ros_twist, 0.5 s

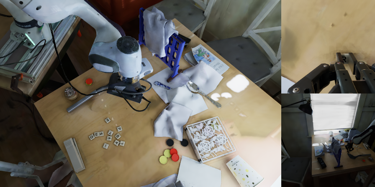R 570 -173 16, -1 1 -100, -100 2 1, 18. Camera 727 -548 820, -13 43 -89, 96 29 0

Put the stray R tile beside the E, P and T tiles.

twist: {linear: {x: 0.001, y: -0.001, z: 0.008}, angular: {x: 0.00, y: 0.00, z: 0.00}}
gripper: {position: 0.000}
